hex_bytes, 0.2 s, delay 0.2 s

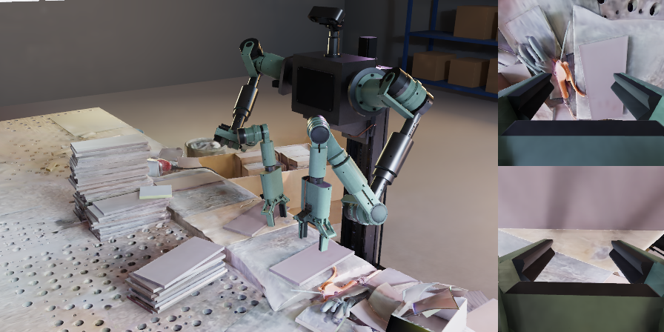R 104 846 1738, 15 98 -10, 54 0 84, 75. L 183 739 1371, -1 100 0, -56 -1 83, 75. Camera 908, 0 34 94, 100 0 0

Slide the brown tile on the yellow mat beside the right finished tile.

8027FF82680080080001A800800800800800800000
